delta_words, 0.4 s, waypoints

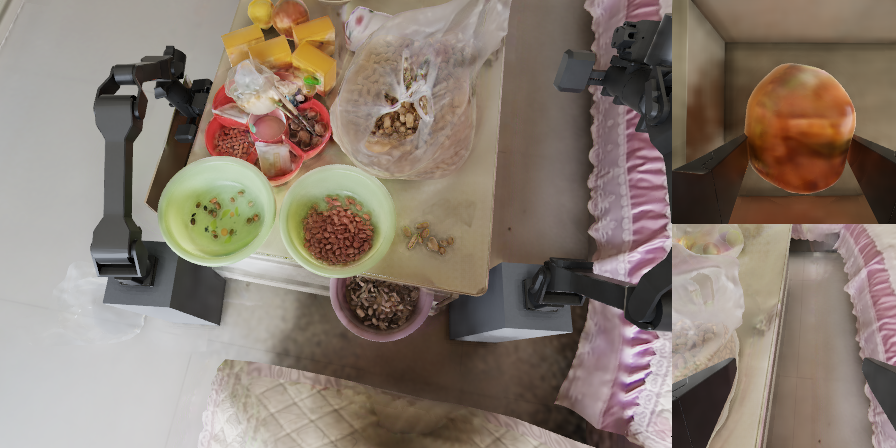R 463 637 495, 6 62 78, 100 1 -8, 86. L -343 1121 653, 35 93 -6, -18 0 -98, 62. Camera 1386, 1 95 30, 100 -1 0

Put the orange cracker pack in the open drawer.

R right 0 L right 0 tipaway 0 open 24
